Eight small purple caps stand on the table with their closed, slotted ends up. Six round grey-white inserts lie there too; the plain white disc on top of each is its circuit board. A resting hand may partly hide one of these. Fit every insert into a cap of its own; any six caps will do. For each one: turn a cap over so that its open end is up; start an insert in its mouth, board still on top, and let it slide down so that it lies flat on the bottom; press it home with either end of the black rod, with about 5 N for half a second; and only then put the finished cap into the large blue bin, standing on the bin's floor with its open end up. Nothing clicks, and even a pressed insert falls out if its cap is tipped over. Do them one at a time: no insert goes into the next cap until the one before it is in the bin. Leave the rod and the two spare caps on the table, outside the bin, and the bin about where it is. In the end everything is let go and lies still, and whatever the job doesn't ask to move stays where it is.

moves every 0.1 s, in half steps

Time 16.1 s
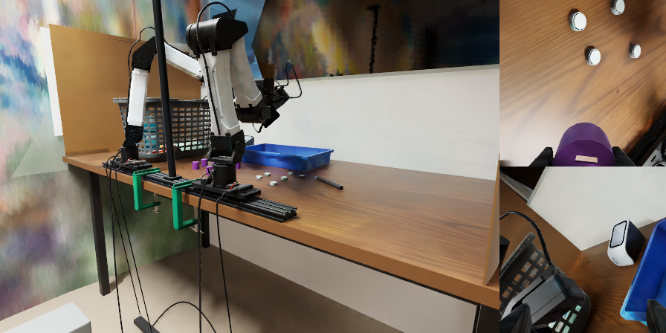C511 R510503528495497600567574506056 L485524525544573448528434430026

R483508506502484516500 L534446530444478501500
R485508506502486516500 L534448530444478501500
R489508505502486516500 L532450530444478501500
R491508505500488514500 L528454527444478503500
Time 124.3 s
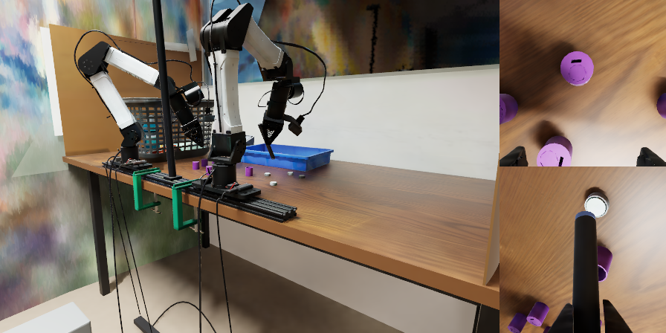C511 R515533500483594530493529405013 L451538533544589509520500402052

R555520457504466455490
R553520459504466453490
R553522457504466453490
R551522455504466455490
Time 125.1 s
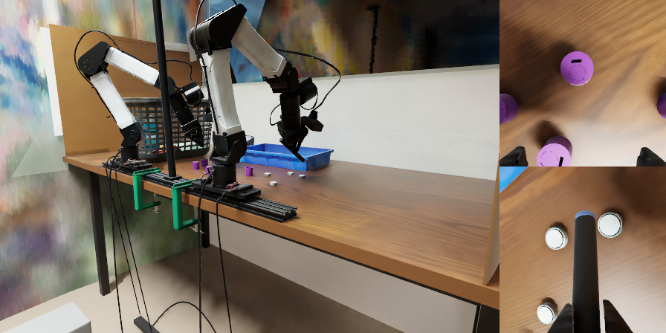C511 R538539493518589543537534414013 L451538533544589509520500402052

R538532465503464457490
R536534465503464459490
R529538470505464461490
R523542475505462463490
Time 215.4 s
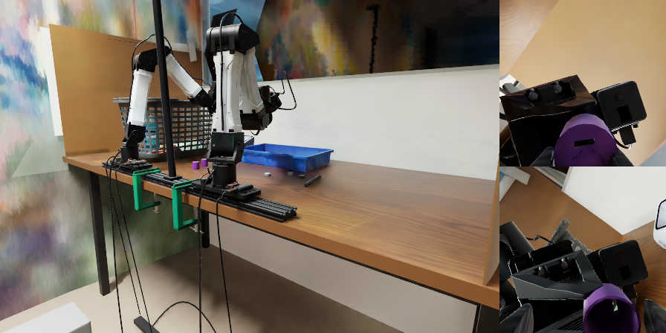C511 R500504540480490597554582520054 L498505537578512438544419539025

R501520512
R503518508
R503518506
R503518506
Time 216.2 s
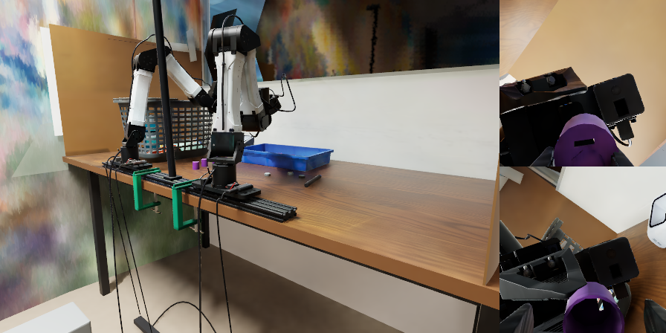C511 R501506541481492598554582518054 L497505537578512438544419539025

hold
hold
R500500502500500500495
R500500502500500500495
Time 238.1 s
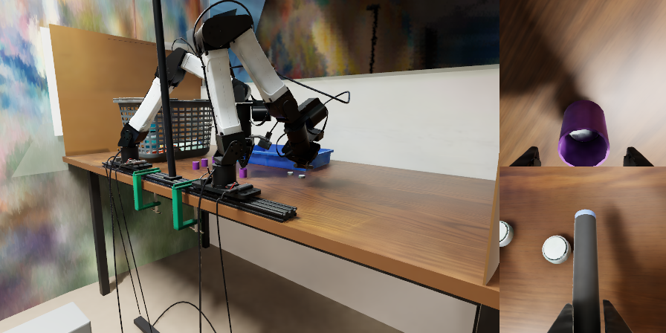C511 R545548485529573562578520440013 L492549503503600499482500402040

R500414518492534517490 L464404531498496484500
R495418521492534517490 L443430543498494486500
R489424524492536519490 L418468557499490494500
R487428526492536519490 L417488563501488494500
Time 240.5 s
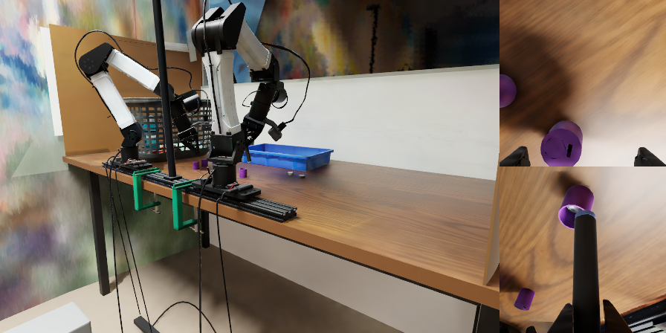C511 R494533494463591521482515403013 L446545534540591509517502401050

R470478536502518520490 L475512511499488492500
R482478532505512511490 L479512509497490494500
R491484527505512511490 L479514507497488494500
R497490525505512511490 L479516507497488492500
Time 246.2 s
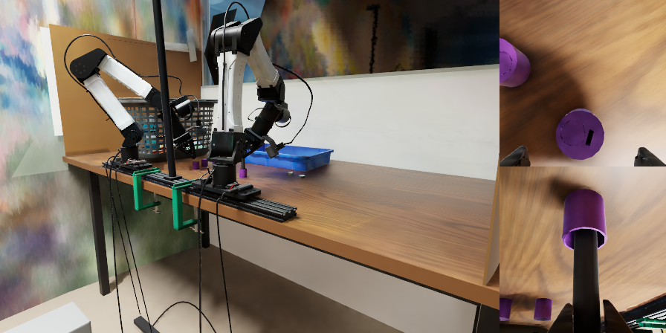C511 R492544501448584516468498405013 L442550536546588513526500403050

R503524496492502503490
R503526494490502501490
R501528494490500501490
R503528492490500499490
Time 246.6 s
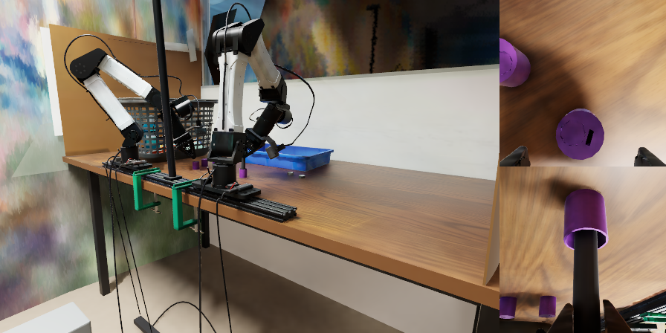C511 R492544501446583517466497406013 L442550536546588513526500403050

R503528492492498499490
R503528490492498497490
R503528490492496497490
R503528490491496495490
R503528490491496495490
R503528490491496495490
R503528490491496495490
R503528490491496495490
R503528490491496495490
R503528490491496495490
R503528490491496495490
R503528490491496495490
R503528490491496495490
R497514490497494492490
R491498493501492490490
R491488491502492488490
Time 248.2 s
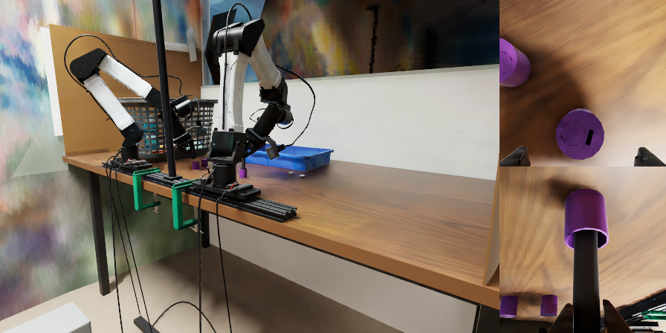C511 R492544501446583517466497406013 L442550536546588513526500403050

R491476489506492487490
R490466487509494489490
R488460487511496491490
R484456484511496491490
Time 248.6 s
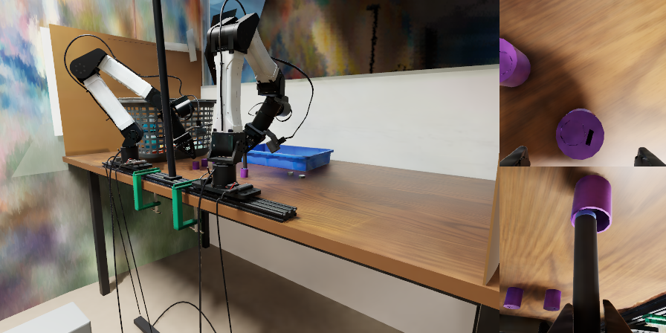C511 R493539502452585522467505406013 L442550536546588513526500403050

R484454482511496491490
R492452481508492487490
R501450480506488483490
R528466482509480473490
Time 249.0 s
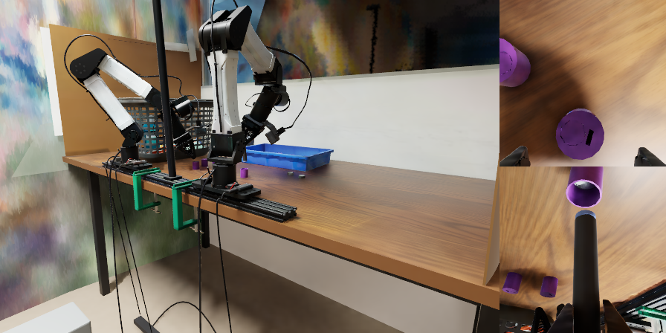C511 R493533499455586523468508406013 L442550536546588513526500403050

R555478485515472462490
R566494478515468456490
R573504475514466452490
R573506475514466450490
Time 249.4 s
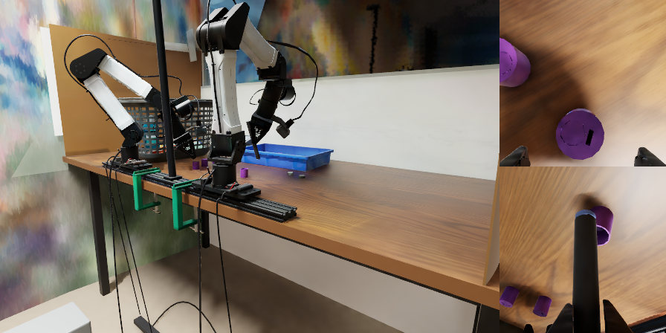C511 R502532497468591525482520404013 L442550536546588513526500403050

R573512473514464450490
R566520466510464452490
R564524462506464453490
R562524462506464453490
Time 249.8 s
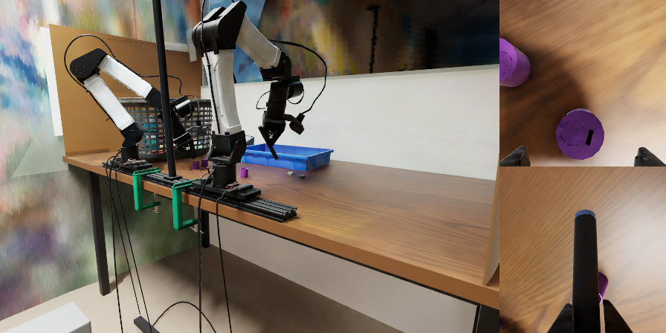C511 R516534496487594531502531405013 L442550536546588513526500403050

R562524464506464453490
R560524464506464453490
R558524465504462453490
R556526465504462453490
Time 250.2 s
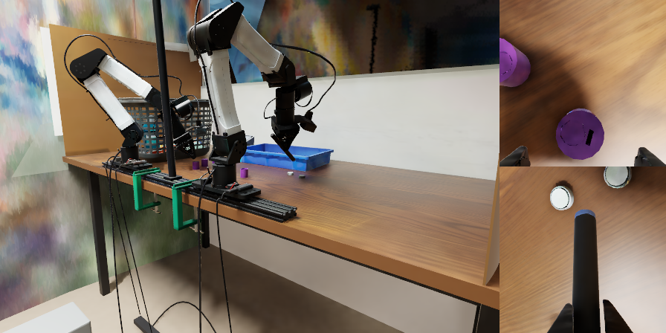C511 R530537492508592538527535410013 L442550536546588513526500403050

R554528467504462455490
R548532468504464455490
R545532470505462457490
R541536473503462457490
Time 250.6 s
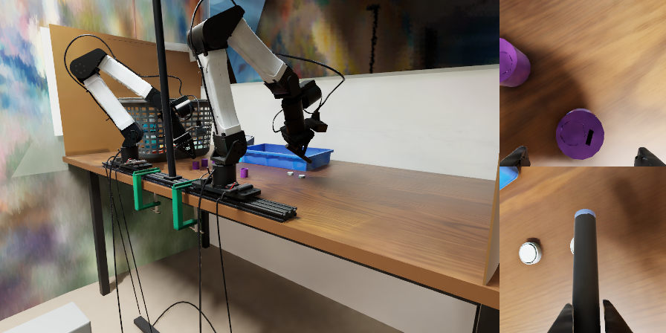C511 R544541488527585545547530417013 L442550536546588513526500403050

R537540477505462459490
R526552483505460463490
R516564484504460465490
R503562490504460467490
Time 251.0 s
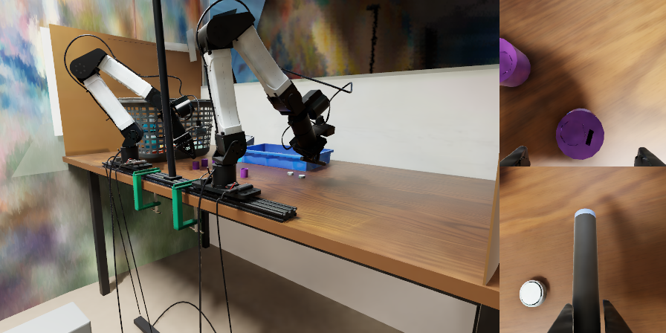C511 R554545486540575553563520425013 L442550536546588513526500403050

R493560493506460467490
R484554498506460469490
R474550499506460469490
R468544504507464473490
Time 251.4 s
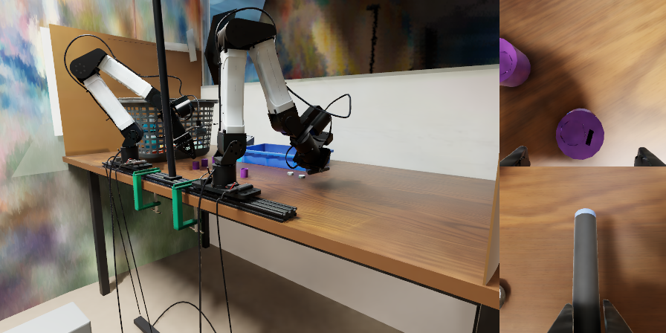C511 R558552485547560564578504438013 L442550536546588513526500403050

R466538504507466475490
R464534504504474487490
R464532504502482498490
R468526504500488504490
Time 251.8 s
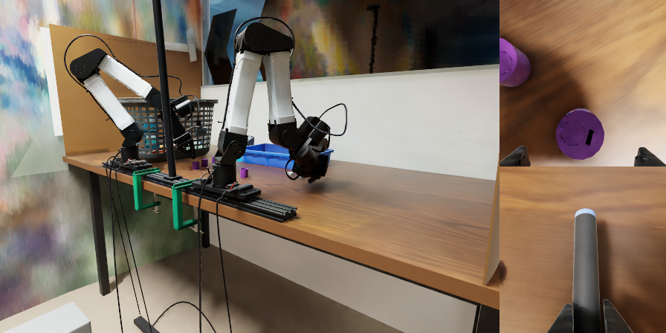C511 R557557485546555570584498446013 L442550536546588513526500403050

R474524503500492504490
R476522501500494504490
R476524501501494506490
R474520501501494506490
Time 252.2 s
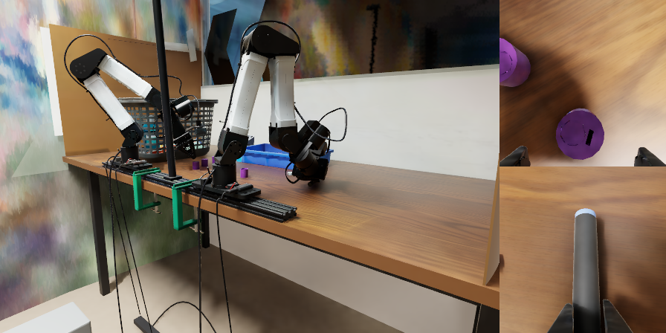C511 R557559486546555570585498447013 L442550536546588513526500403050

R476512501500494504490
R478508501500496504490
R476508501500496504490
R478508501500496504490
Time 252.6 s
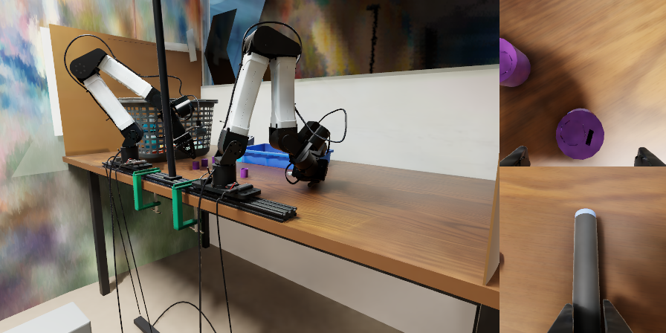C511 R557560486546555570585497447013 L442550536546588513526500403050

R476508501500496504490
R480508500501496506490
R482508500501496506490
R486508500501498506490
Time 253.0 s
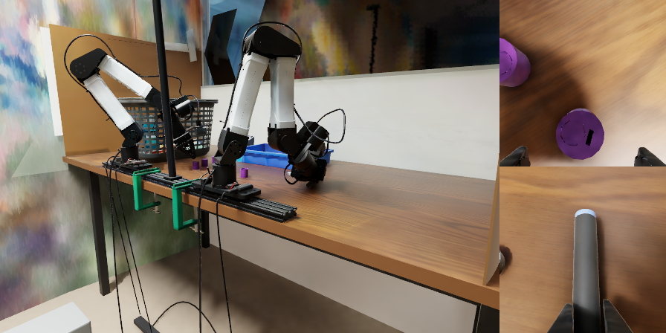C511 R556560486545554571586497448013 L442550536546588513526500403050

R488506500
R492506499
R496504499
R498504498
R498504498
hold
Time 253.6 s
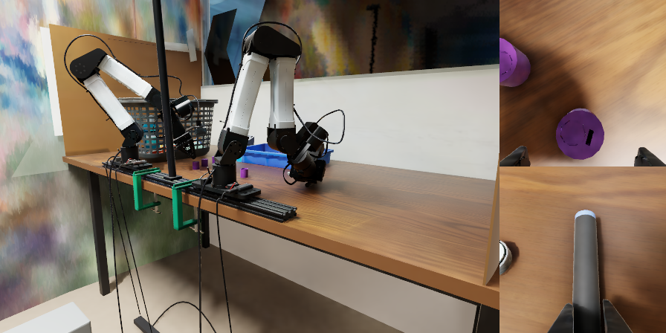C511 R555560486544554572586498449013 L442550536546588513526500403050

R498500498500500502526
R498500498500500502526
R502498500500502498518
R512498497498504496500
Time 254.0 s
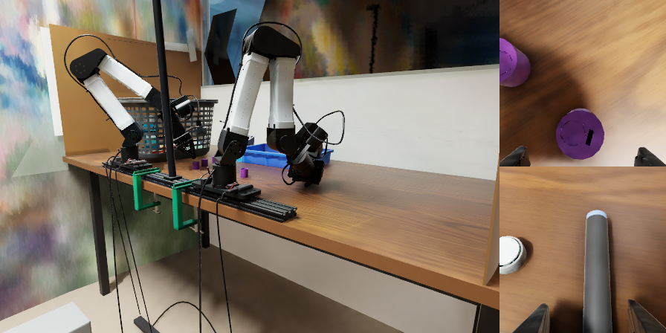C511 R553560487541554573587501451037 L442550536546588513526500403050

R520470498499506494500
R529438502500506488500
R530402510502504486500
R528378517504502481500
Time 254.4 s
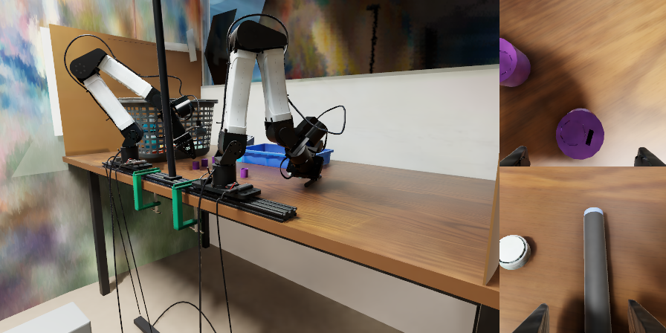C511 R552558485541558570585503448038 L442550536546588513526500403050

R509380527506502481500
R484396536506502481500
R458428535503504490505
R443454527501508496505
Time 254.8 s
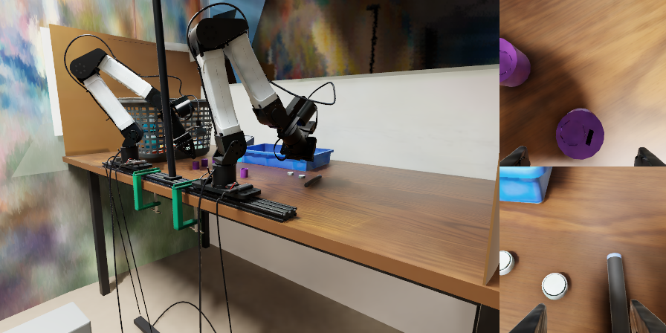C511 R546543489543557570585499448041 L442550536546588513526500403050

R434474522498512502506
R434480520499516504500
R436482520499522504506
R440486518499526504505
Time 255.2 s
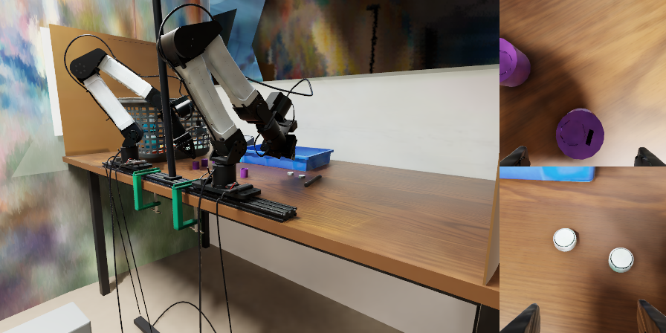C511 R532543492541562567585501447047 L442550536546588513526500403050

R471484510500524502500
R475486507500526502506
R459490511500526504506
R469482514504520501500
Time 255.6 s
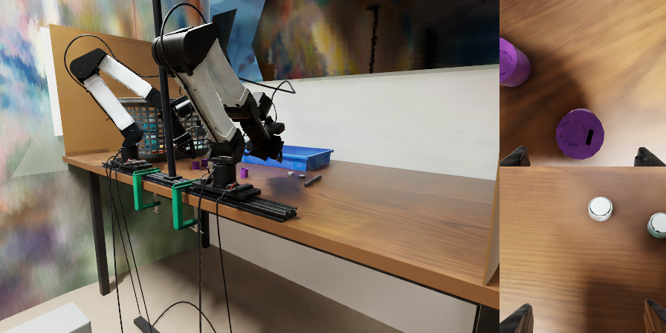C511 R521546494542568560581502442054 L442550536546588513526500403050

R473476513506526501506
R462478517502528502506
R445470529504530503505
R451454540512536502500
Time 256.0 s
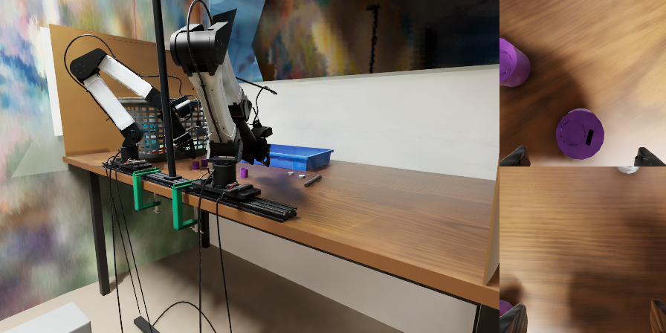C511 R509549493542575550577500436061 L442550536546588513526500403050

R455452544514538502500
R457456542517540504500
R463460543517538506500
R465464543517536508500
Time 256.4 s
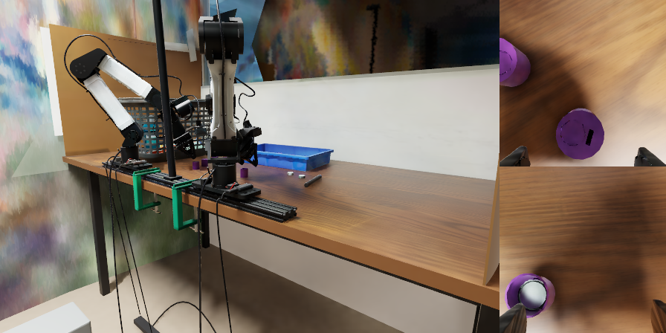C511 R500549494547580539567496426061 L442550536546588513526500403050

R469468544519532508500
R469472542517528510500
R472476538515524510500
R474480537515522510500
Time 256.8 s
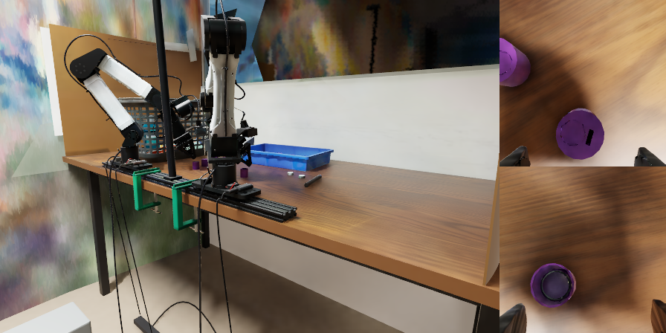C511 R496549495548581533558498419061 L442550536546588513526500403050

R478482537515518508500
R480484535513514506500
R482486534513512506500
R482488534513508506500
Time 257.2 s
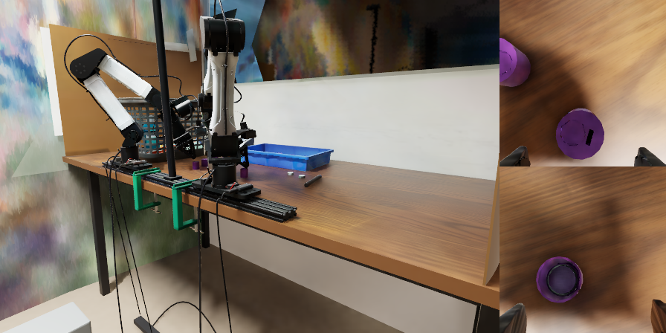C511 R494551496548583528550500414061 L442550536546588513526500403050

R484490534513504504500
R484492534511502505500
R486488532510500503500
R486484534512498502500
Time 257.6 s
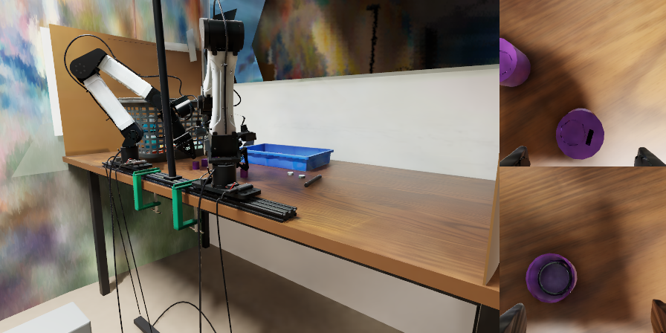C511 R494553495549583525548498412061 L442550536546588513526500403050

R484480536514498502500
R486480536514498502500
R486480534512498502500
R488480534512496502500
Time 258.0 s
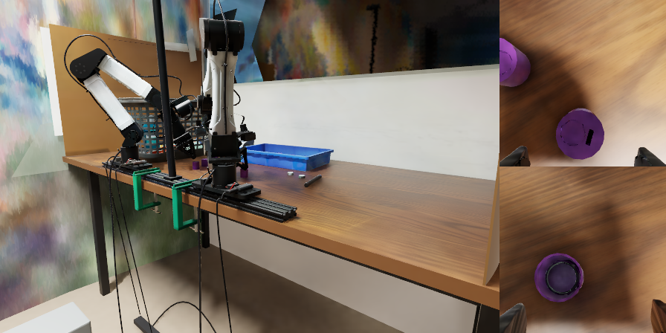C511 R494553496549583526548500412061 L442550536546588513526500403050

R490482530510498503500
R494488519506498501500
R495492511
R499498504
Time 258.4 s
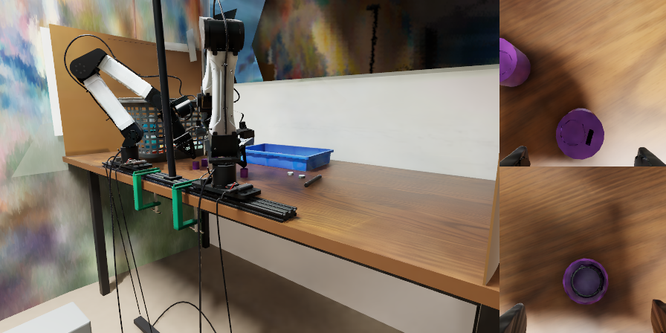C511 R492551499547583530549504413061 L442550536546588513526500403050

hold
hold
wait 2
R509506505
R515514510
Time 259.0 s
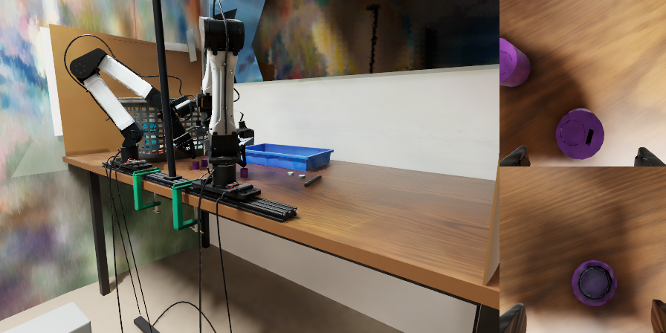C511 R492551501547582533549506413061 L442550536546588513526500403050

R519522506494500499500
R522528497488500498500
R517528494488500498500
R511524495488500500500
